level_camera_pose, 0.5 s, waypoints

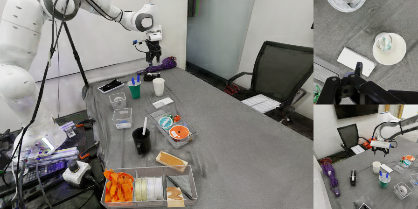R -39 382 1024, -1 100 0, 52 1 85, 84. Camera 621, -4 57 82, 100 7 0
R490596506499600500552501585084

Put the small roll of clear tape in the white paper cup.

R491595506500600500552500585083
